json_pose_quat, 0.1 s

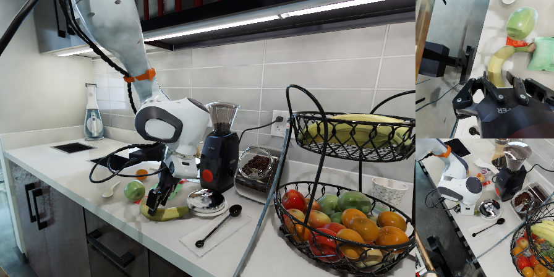R 412 -48 36, -8 37 -93, 98 19 -1, 58. Camera 2 -464 381, 84 50 -22, 51 -86 3
{"arm": {"position": [0.412, -0.048, 0.036], "rotation": [0.150, -0.623, -0.758, -0.118], "gripper": 0.058}}

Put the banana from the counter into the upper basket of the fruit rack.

{"arm": {"position": [0.406, -0.043, 0.018], "rotation": [0.148, -0.614, -0.766, -0.120]}}
